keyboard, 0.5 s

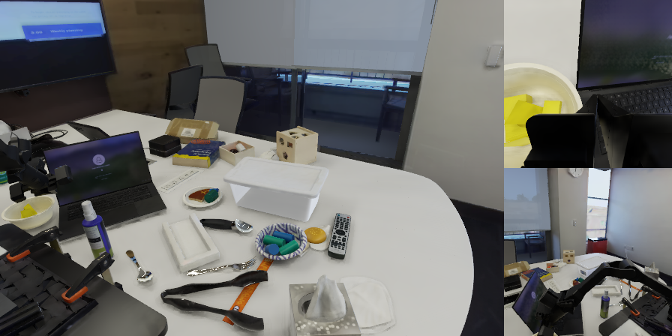R -715 525 925, -2 77 63, 92 -24 32, 0. Camera 620, -2 44 90, 100 4 0

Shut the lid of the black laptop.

> a39 r36 w35 i14 e4 j7
